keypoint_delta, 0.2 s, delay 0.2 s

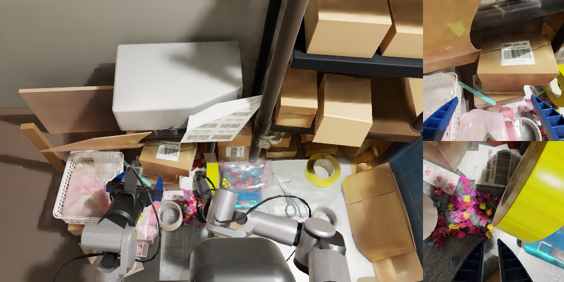R 16 1247 401, -11 92 37, 89 -7 44, 17. L -198 1052 432, 12 57 81, 99 3 -17, 102. Camera 1307, 2 88 47, 100 -2 0

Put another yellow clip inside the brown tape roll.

R498506500496501498504500502
